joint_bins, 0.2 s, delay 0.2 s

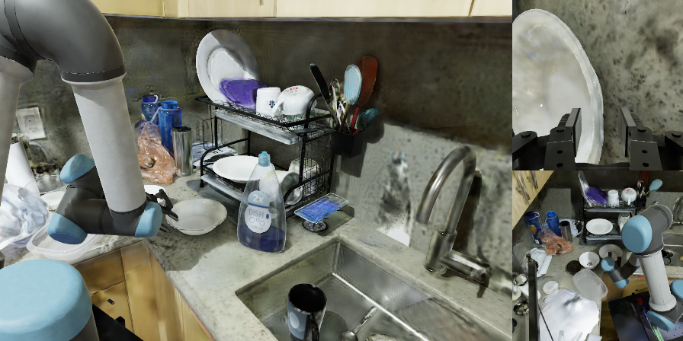R joints -136 -59 139 -200 -124 134, 348 328 38, 68 -12 -73, -71 13 -69, 30. Camera -8 -398 552, 63 66 -41, 73 -68 3

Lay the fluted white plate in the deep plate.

128 128 128 127 128 128 0
